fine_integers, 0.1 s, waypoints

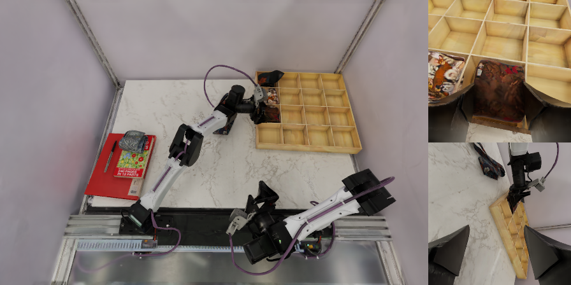R 90 -104 155, 90 42 -14, 31 -36 88, 83. L 491 -203 75, 10 -98 -19, -99 -11 2, 65. Camera -165 13 955, 49 3 -87, 1 -100 -3
9016,-10381,15537,15109,14596,17217,8346,49117,-20276,7483,14381,-12738,11714,6504

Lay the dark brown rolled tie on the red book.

9026,-10394,15471,14990,14759,17183,8415,49117,-20276,9483,14396,-12774,11667,2448
